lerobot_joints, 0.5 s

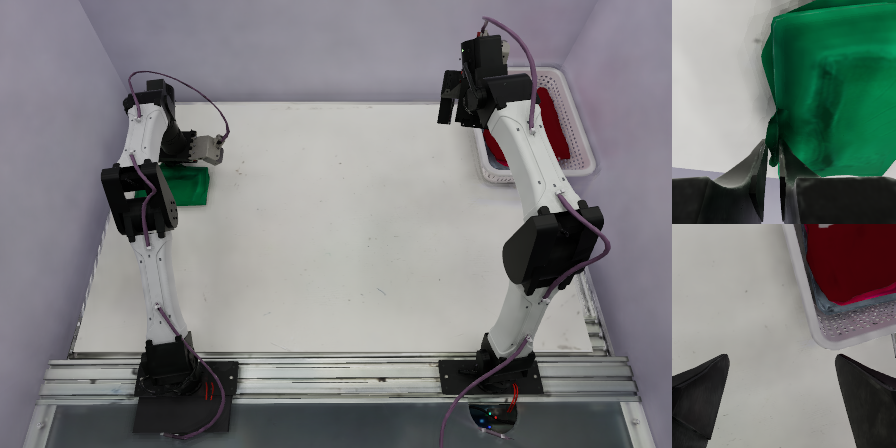R joints 9 108 113 -54 21 14, 470 -279 253, 65 -25 -72, -25 -96 11, 89. L joints 8 148 136 -70 1 100, 527 419 37, 15 1 -99, -99 3 -15, 9. Camera -164 9 960, 48 0 -88, -1 -100 0
{"right_j1.pos": 9.4, "right_j2.pos": 107.9, "right_j3.pos": 112.8, "right_j4.pos": -54.5, "right_j5.pos": 21.0, "right_j6.pos": 13.8, "right_grip.pos": 100, "left_j1.pos": 8.4, "left_j2.pos": 147.6, "left_j3.pos": 136.3, "left_j4.pos": -69.9, "left_j5.pos": 0.8, "left_j6.pos": 100.3, "left_grip.pos": 10}

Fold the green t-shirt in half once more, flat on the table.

{"right_j1.pos": 9.4, "right_j2.pos": 107.9, "right_j3.pos": 112.8, "right_j4.pos": -54.5, "right_j5.pos": 21.0, "right_j6.pos": 13.8, "right_grip.pos": 100, "left_j1.pos": 8.2, "left_j2.pos": 148.0, "left_j3.pos": 137.1, "left_j4.pos": -68.0, "left_j5.pos": 1.8, "left_j6.pos": 101.6, "left_grip.pos": 0}
